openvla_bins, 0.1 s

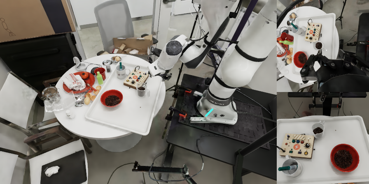R 119 -87 940, -9 30 95, 95 31 -1, 72. Camera 879, 0 -66 -75

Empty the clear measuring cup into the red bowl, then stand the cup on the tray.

127 135 133 135 116 111 211
